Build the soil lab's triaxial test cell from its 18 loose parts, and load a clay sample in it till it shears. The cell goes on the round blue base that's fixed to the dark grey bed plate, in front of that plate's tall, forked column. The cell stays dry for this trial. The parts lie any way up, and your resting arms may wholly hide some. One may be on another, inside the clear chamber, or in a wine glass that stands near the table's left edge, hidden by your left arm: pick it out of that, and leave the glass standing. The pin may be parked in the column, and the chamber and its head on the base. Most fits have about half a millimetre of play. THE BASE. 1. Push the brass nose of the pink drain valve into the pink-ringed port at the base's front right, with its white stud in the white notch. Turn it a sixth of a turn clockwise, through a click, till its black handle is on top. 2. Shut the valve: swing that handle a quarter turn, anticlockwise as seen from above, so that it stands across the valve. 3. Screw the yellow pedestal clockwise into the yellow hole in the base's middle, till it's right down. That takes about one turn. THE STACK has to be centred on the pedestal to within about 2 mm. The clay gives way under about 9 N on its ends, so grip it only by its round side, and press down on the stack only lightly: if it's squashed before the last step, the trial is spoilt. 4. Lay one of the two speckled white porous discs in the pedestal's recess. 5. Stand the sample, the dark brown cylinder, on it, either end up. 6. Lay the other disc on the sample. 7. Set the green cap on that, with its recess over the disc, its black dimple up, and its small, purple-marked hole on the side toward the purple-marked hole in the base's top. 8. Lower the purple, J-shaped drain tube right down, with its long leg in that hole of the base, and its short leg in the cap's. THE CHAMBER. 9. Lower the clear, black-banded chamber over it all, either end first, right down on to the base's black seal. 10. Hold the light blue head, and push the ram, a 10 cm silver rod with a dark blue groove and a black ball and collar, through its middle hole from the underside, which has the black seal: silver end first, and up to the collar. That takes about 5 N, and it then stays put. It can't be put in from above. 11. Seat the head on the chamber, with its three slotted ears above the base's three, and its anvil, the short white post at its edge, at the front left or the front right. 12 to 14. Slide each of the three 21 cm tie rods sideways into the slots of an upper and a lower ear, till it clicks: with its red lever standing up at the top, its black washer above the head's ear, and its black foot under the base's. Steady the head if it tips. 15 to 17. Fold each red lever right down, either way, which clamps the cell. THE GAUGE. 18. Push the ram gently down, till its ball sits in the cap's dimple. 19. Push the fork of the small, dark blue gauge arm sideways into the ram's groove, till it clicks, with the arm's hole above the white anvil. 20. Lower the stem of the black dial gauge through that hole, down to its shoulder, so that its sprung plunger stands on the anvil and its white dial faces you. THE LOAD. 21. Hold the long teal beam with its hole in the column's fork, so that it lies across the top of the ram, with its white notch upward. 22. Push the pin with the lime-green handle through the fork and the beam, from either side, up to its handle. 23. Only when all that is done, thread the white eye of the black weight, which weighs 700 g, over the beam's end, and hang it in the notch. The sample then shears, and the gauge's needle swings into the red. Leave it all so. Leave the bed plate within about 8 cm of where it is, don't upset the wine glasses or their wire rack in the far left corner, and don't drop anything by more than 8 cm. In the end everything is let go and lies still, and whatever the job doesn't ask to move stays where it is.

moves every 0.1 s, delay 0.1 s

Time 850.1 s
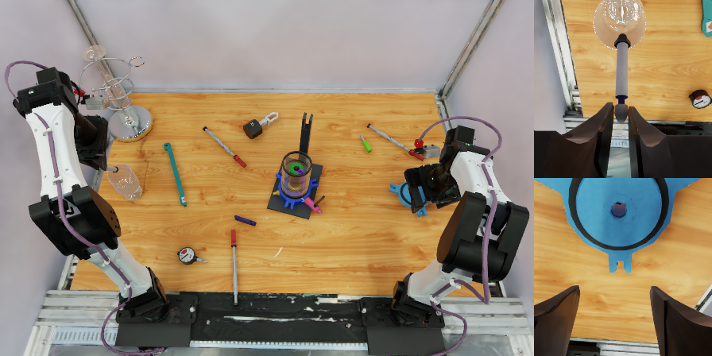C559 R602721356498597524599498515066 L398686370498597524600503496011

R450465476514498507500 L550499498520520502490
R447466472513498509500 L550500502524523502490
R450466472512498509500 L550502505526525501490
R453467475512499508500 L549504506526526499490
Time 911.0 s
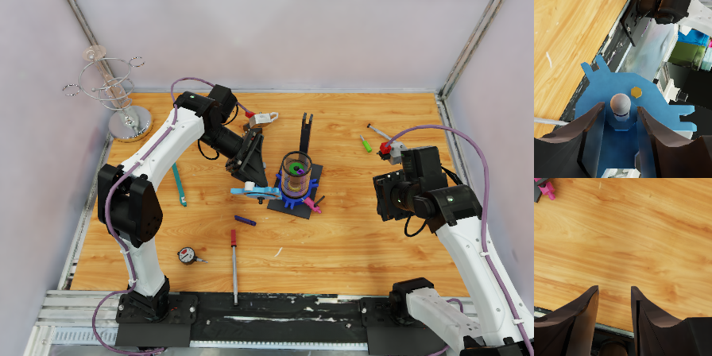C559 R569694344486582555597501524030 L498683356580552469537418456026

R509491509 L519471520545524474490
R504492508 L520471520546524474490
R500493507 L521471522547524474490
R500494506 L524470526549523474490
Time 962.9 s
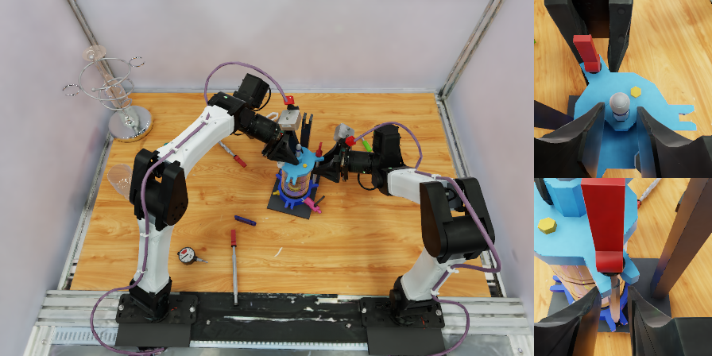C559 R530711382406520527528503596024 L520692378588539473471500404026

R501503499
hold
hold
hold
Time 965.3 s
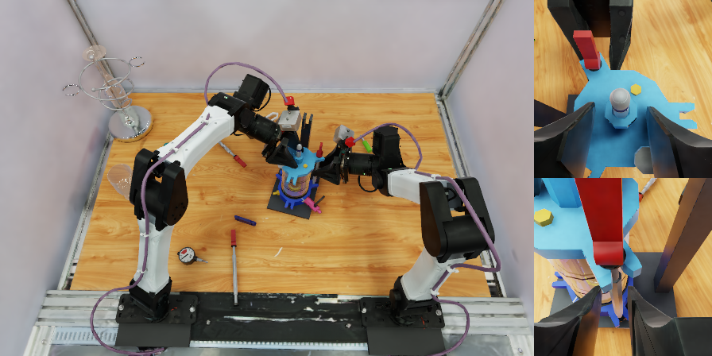C559 R530712381406521527528504596024 L520693378588539473471499404046

L501495498
L501495498
L501495498
L501495498
L501495498
L500495498
L500495499
L501495499
L501495499
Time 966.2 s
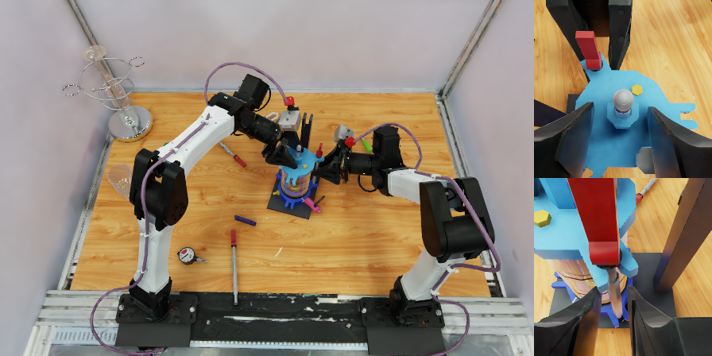C559 R530711381406521527528504596024 L520693378588540473471499404046

L501495499
L501495499
L501495499
L501496499
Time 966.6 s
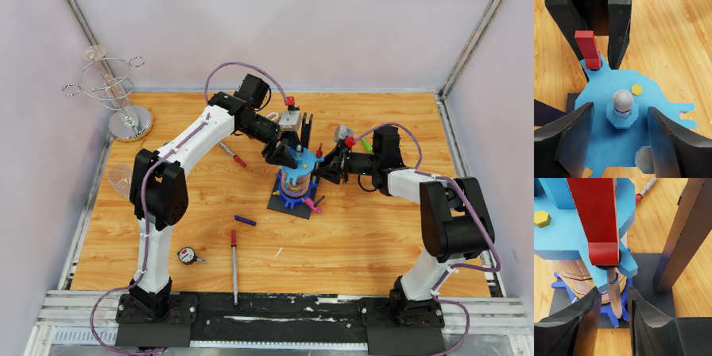C559 R530711381406521527528504596024 L519693378588540473471499404046

L501496500
L501496500
L501496500
L501496500
L501496500
L501496500
L501496500
L501496500
L501496500
L501497500
L501498499
L501498499
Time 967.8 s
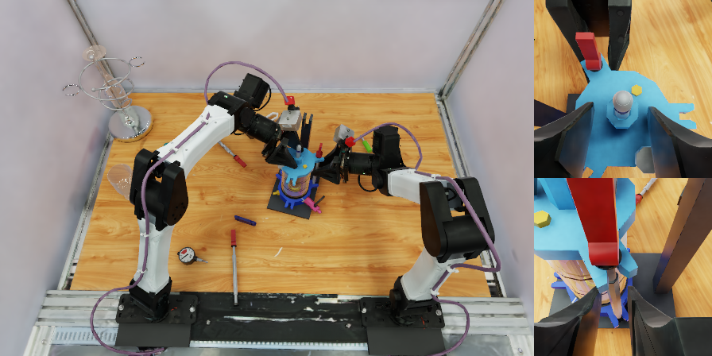C559 R530711381406521527528504596024 L520692378588540473471499404046

hold
hold
hold
R502501494498498500524 L496498496498501500486
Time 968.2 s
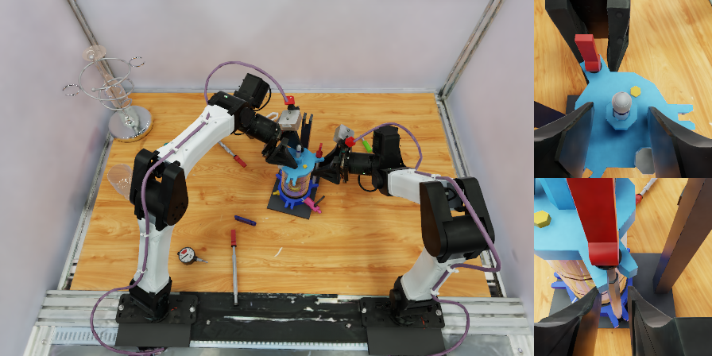C559 R530711381406521527528504596024 L520692378588539473471499404046

R504502487496496501524 L491496492495501501486
R512500484496496501517 L486489492495502501489
R519498482496496501500 L483482492495502501500
R524492478496498501500 L476476497497501501500
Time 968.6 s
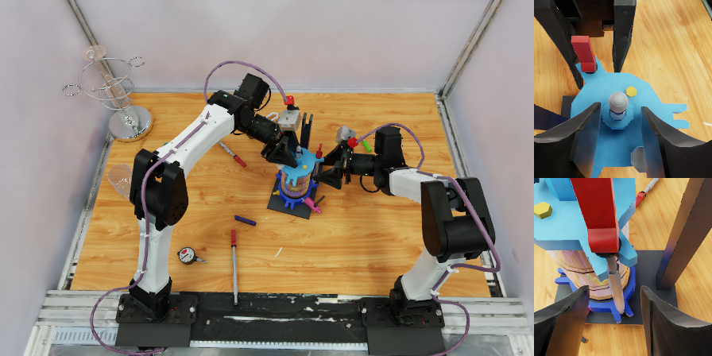C559 R533713380405521525527506596048 L519689376587539471469498405033

R526484474497498501500 L470476501498500502500
R523476470497499499500 L460484506504499504500
R520474466496500497500 L453493511511498506500
R516476467494501494500 L447503520523497506500
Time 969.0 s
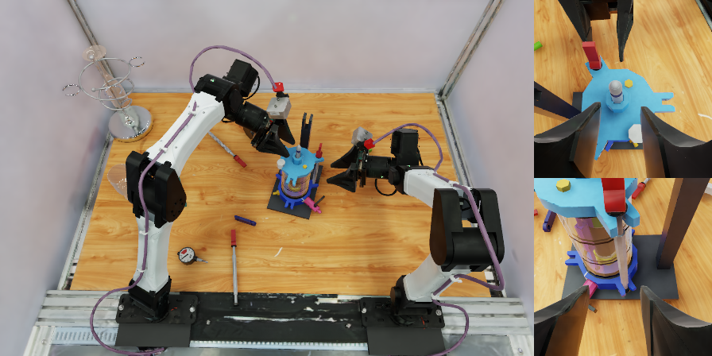C559 R542707376406522527529507596048 L511681379588539473470502405033

R514479466492502492500 L444504530536496505500
R512479467489503491500 L443502528543495507500
R512480468487503489500 L444497529548494508500
R509479468486503486500 L448495528549492510500
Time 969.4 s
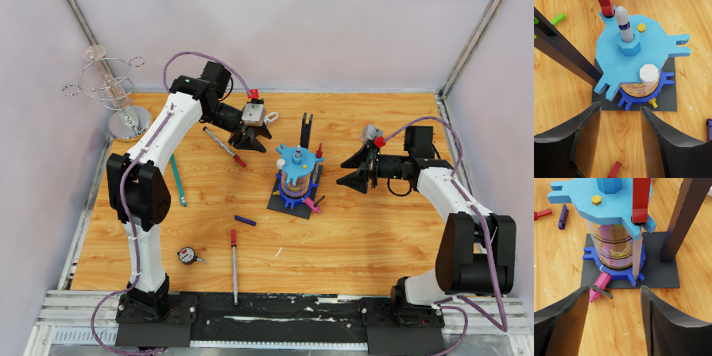C559 R545698369408528527531507595048 L496685385587547489474527407033

R507478468485503484500 L449497530549491512500
R504478468482504480500 L449501533547488516500
R502477468480504478500 L448503536546486518500
R499476471480503473500 L447506536543484521500
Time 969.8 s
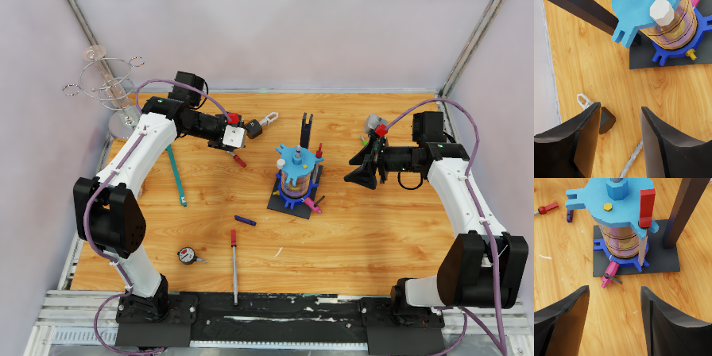C559 R547687366414543528535509593048 L483686389583554515476559423033

R499477473480503470500 L445506536541483524500
R496481478480503466500 L446508536536483528500
R495487483480503463500 L446510535533482531500
R489494492483502463500 L444522526521483537500
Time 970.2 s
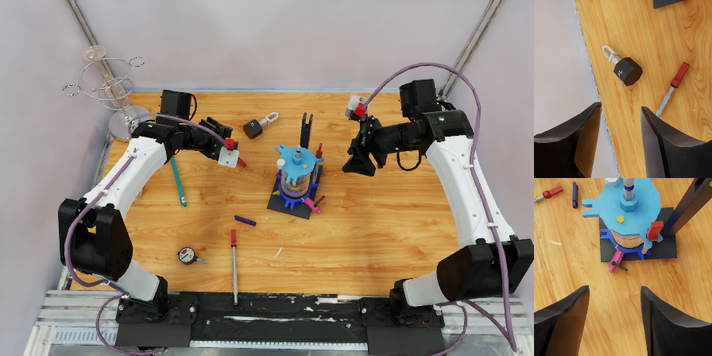C559 R541673365427565523535506594048 L472691395568561541469575441033

R485498500487501463500 L442533516511484542500
R474507517495502472500 L446533515504487545500
R464513533503502480500 L449537514498489547500
R467525531503503488500 L457541514491492548500
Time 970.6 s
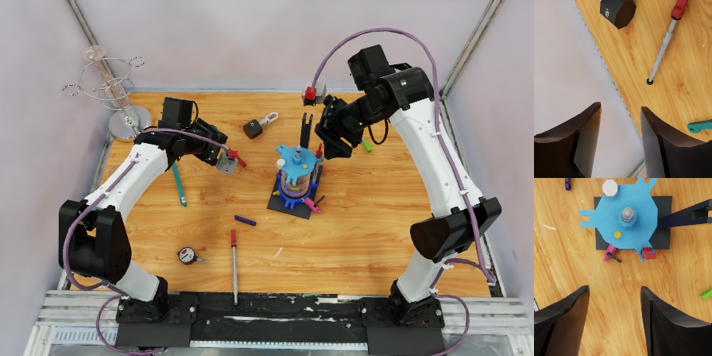C559 R529670372445581518531500595048 L459701400539575553451566442033

R471529527503503493500 L460535516487495548500
R479529518502502497500 L467529516484498545500
R484527511501501498500 L471528514481499543500
R492526499497501497500 L479532512478499537500
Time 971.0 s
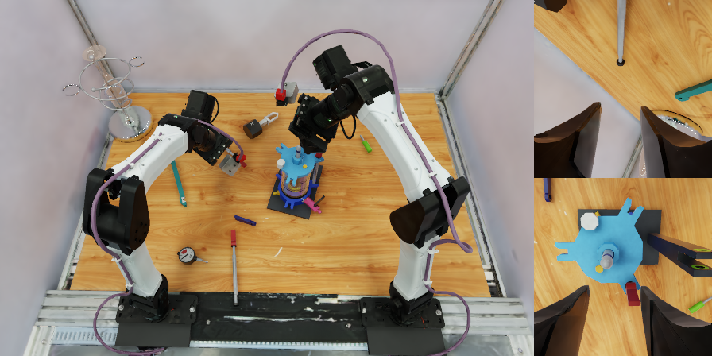C559 R521678379447583519530497595048 L454711408508590542433536435033

R498524491494500495500 L485535509477498532500
R501519490494501495500 L494536508479498525500
R502514491495501496500 L500534507482498520500
R501512492496501496500 L506530504487499514500
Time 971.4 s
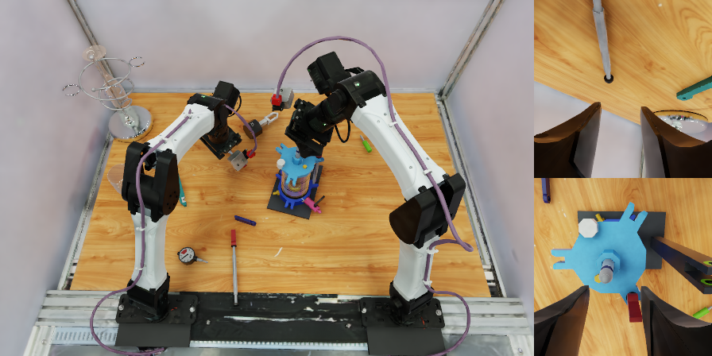C559 R520681379448584517530499595048 L457723415490596524427509432033

R501511492496501496500 L509526503491498511500
R501511493497501496500 L508517503496499508500
R501511493497501496500 L507510508501500506500
R502509493497501496500 L499504505502500505500
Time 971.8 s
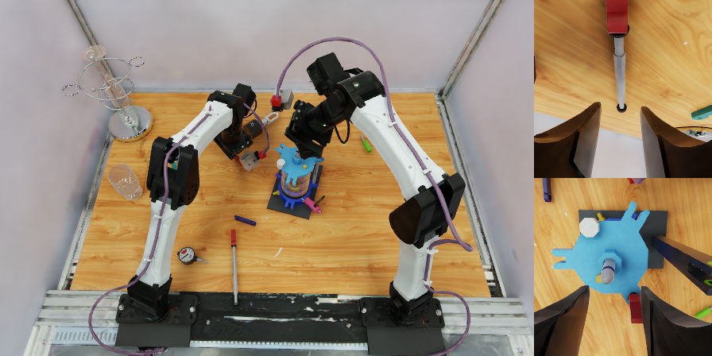C559 R520683378449585516530500595048 L464731418488597519426503433033

R502504497 L494499503502499505500
R502500499 L492498503502498505500
R502500499 L491498502501498506500
L491498502501498506500
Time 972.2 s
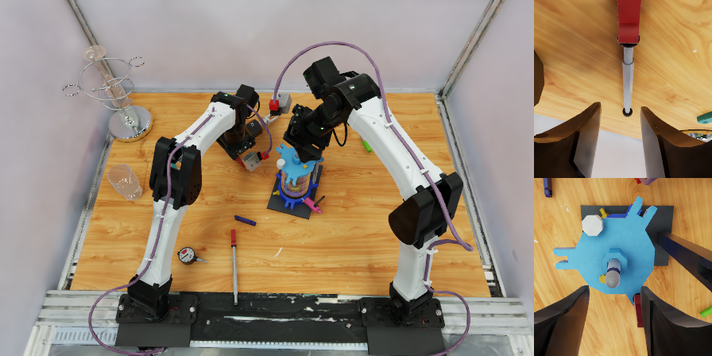C559 R520684377451586516531500595048 L465731418488597520425504434033

L491499501501498506500
L490500499500499506500
L492501497499499505500
L494502497499499503500
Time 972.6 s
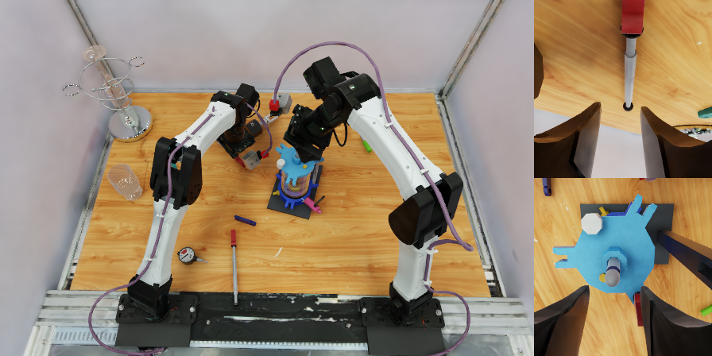C559 R520684377452586515531501595048 L463730420485596522426503433033

L496502497
L498502498
L499502498
L500502498
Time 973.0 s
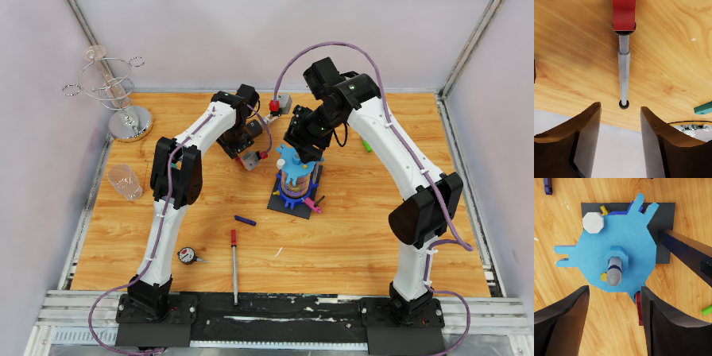C559 R521685377452586515531501595048 L462731419483596521426502432033

L500502498
L500502498
L500502498
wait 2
L501498501
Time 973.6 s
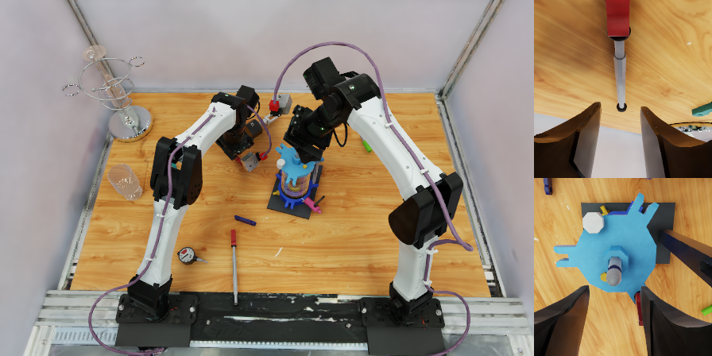C559 R521685377452586515531501595048 L462731418482596520426500432033

L501498501
L501498501
L502498501
L501498501
L501498501
L501498501
R493504506502500502500 L501498501
R487509512505501503500 L501498501
R483517512504500503500 L500498502
R483526510 L500498501
R489525504500500500500 L500498501
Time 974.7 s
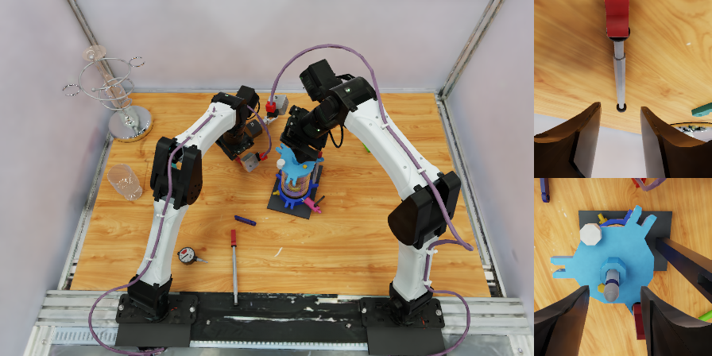C559 R517688378450585516530499595048 L462731418482596520426500432033

R493524501498501499500 L501498501
R497516501 L501498501
R498513502 L500498501
R500510503 L500498501
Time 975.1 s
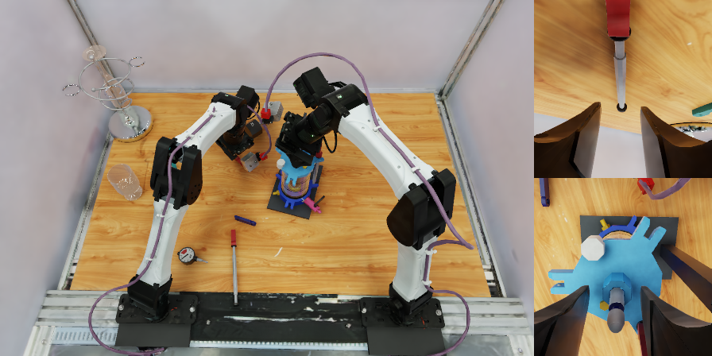C559 R515691378450585515529500596048 L462731419483596520426501432033

R500510502 L500498501
R501510502
R501510502
R501508501
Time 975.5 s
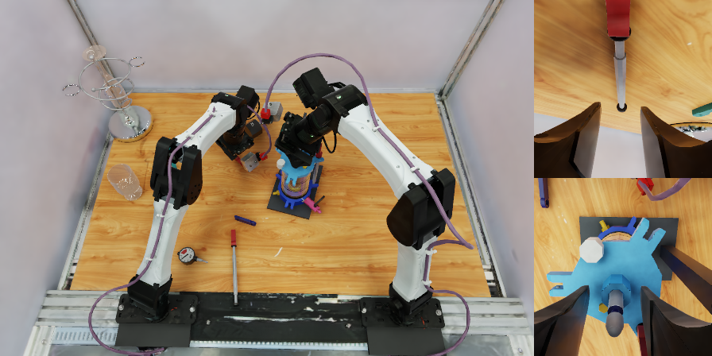C559 R515692378450585515530501595048 L462731419483596520426501432033

R501505502
R501502502
hold
hold
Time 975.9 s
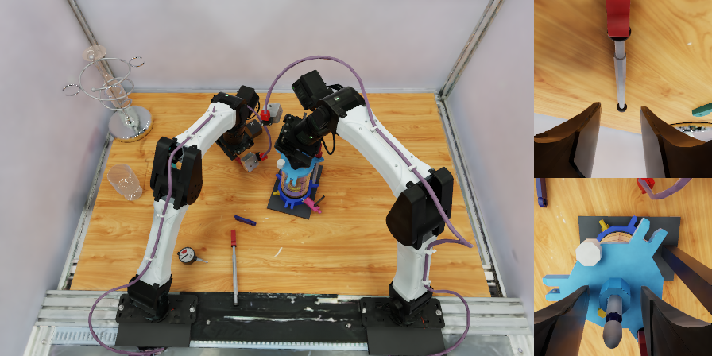C559 R515694378451586515530501595048 L462731419483596520426501432033

hold
hold
hold
hold
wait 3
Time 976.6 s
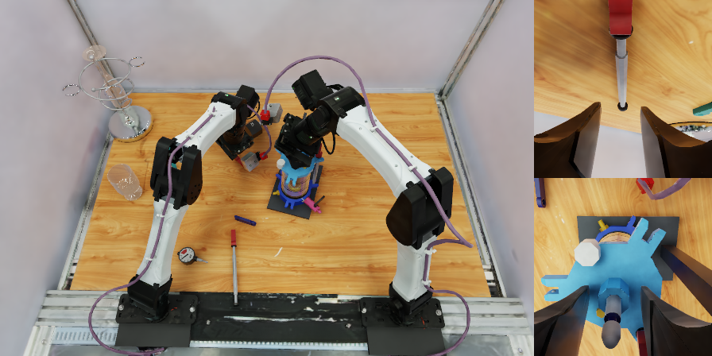C559 R515694378451586515530501595048 L462731419483596520426501432033

hold
R500500499500499500460
R500500499500499500460
R500500499500499500464
R500500499500500500475
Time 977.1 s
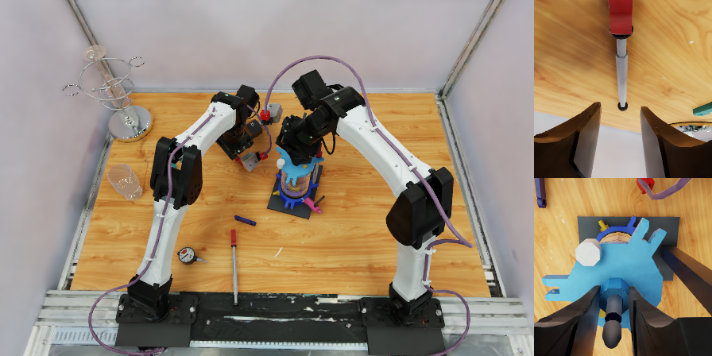C559 R515694378451586515531501595026 L462731419483596521426501432033

R500500499500500500475
R500500499500500500475
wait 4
R500502500
R500505500
R500505500
R499505500
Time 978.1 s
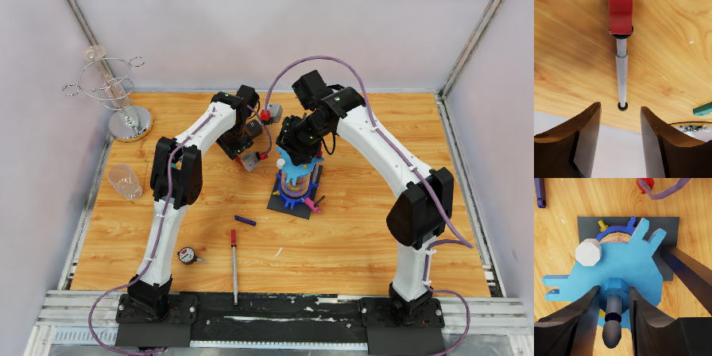C559 R515694378450585516531500595026 L462731419483596521426501432033

R500505500
R500505500
R499505500
R500505500
R500505500
R500505500
R500505500 L498507505501500500500
R499505500 L497514511503500499500
R500505500 L495522511
R500505500 L494531510501500500500
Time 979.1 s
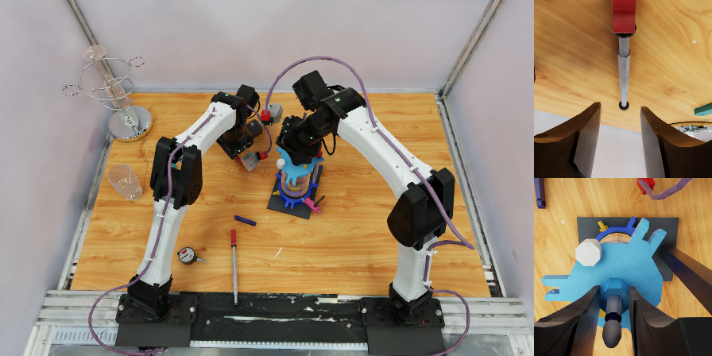C559 R515694378450585516531500595026 L463731421484596523426504433033

R500505500 L491535503498500501500
R500505500 L488535500496499502500
R499505500 L489534498495499502500
R500505500 L490531497495500502500
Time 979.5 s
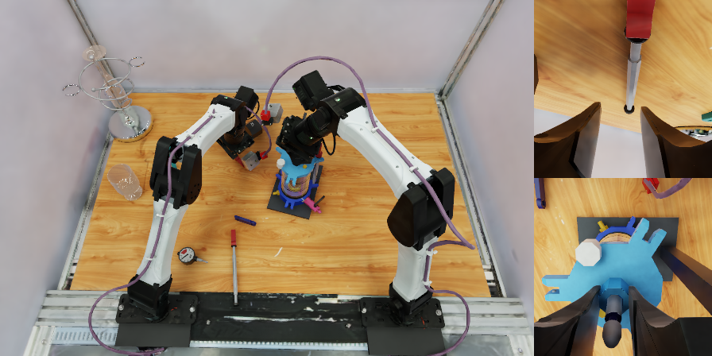C559 R515694378450585516531500595026 L462734422484596524427505432033

R500505500 L492528497495500502500
R500505500 L492525497495500502500
R500505500 L492524497496500502500
R500505500 L492524497496500502500
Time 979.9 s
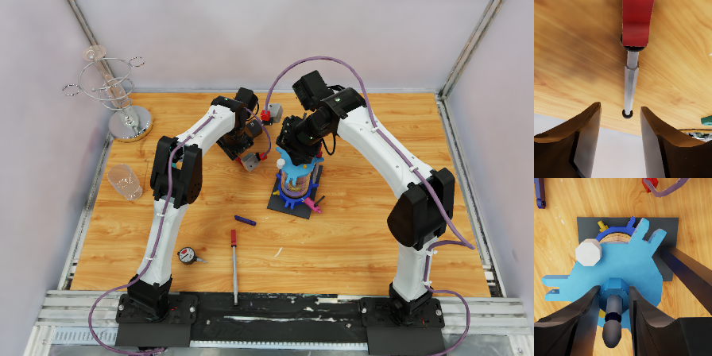C559 R515694378450585516531500595026 L462736422484596523427504432033

R500505500 L493521497496500502500
R500505500 L495515498497500501500
R500505500 L498506499
R500505500
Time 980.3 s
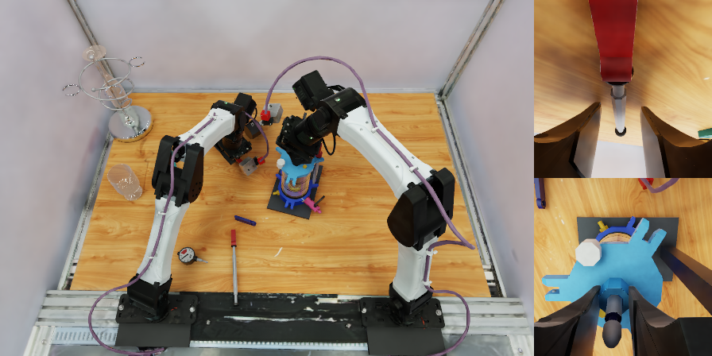C559 R515694378450585516531500595026 L460742421482596520427500432033

R500505500 L501498500
R500505500 L501498500
R499505500 L501498500
R500505500 L501498500
R500505500 L501498500
R500505500 L501498500
R500505500 L501498500
R500505500 L501498500
R500505500 L501498500
R500505500 L501498500
R500505500 L501498500
R500505500 L501498500
R500505500 L501498500
R500505500
R500505500
R500505500 L501498500500500500467
R500505500 L501498500500500500467
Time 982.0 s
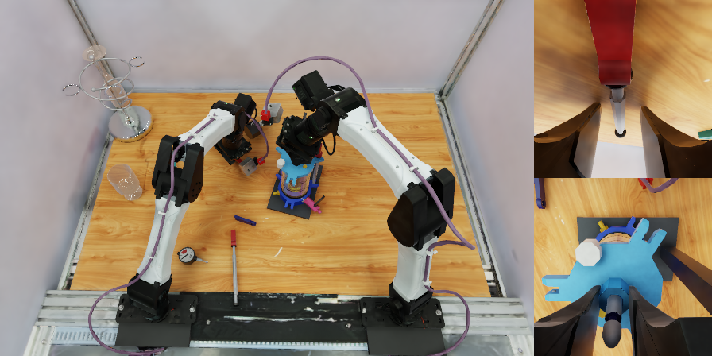C559 R515694378450585516531500595026 L460741421482596520427500432022

R500505500 L501498500500500500478
R500505500 L500499500500500500491
R500505500 L500498500500500500491
R499505500 L500499500500500500491
R500505500
R500505500
R500505500
R500505500
R500505500
R499505500
R500505500
R500505500
R500505500 L499498493497500500491
R500505500 L497497486494499500491
R500505500 L499487485494498498491
R500505500 L502477485494496495491
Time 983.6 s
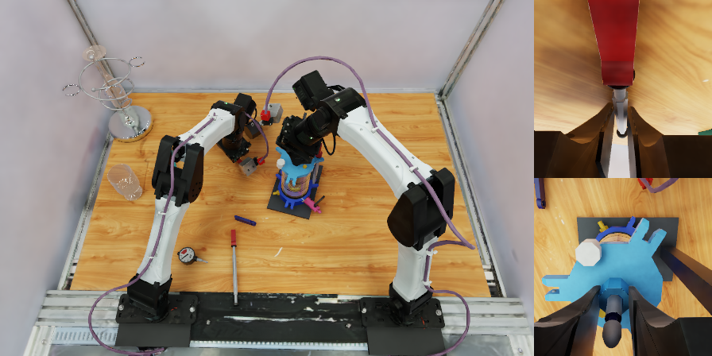C559 R515694378450585516531500595026 L460741420482597518427499432009

R500505500 L507465489497492488491
R500505500 L511454495501488481491
R500505500 L516444508508482471491
R500505500 L519439520513477462491
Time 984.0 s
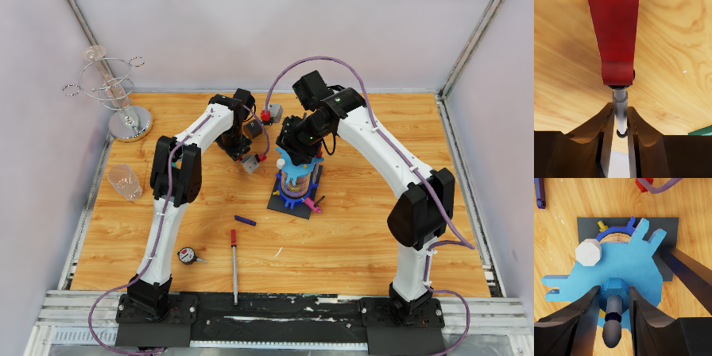C559 R515694378450585516531500595026 L463734417494599513431506428009

R500505500 L519443519511475457491
R500505500 L519450516507475454491
R500505500 L520460508501477453491
R500505500 L521469502497480452491
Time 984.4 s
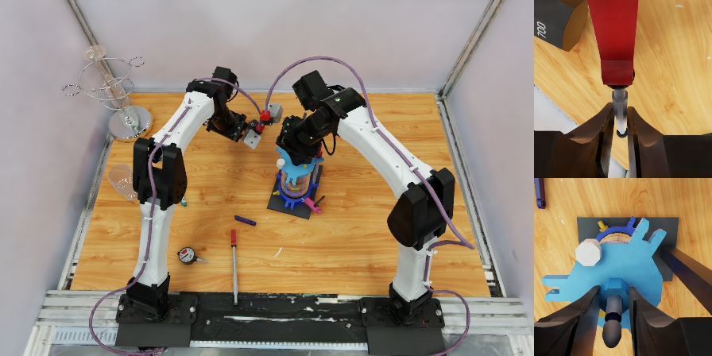C559 R515694378450585516531500595026 L466718421527593523458534416009

R500505500 L523473498493483451491
R500505500 L524471498491486450491
R500505500 L525468498488489449491
R500505500 L525465496487492449491
